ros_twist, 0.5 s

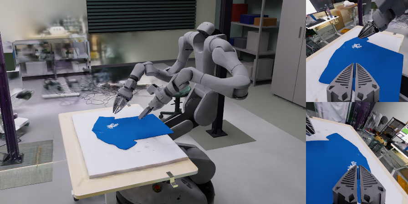R 569 -84 109, 63 44 -64, 76 -50 41, 7. L 456 101 128, 51 -46 -73, -76 -64 -13, 6. Camera 961 1686 828, -32 -88 -34, -94 34 0

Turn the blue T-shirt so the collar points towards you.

right_twist: {linear: {x: 0.077, y: 0.193, z: -0.097}, angular: {x: 0.11, y: 0.26, z: 0.33}}
right_gripper: {position: 0.000}
left_twist: {linear: {x: -0.139, y: -0.156, z: -0.130}, angular: {x: 0.02, y: 0.17, z: -0.67}}
left_gripper: {position: 0.000}
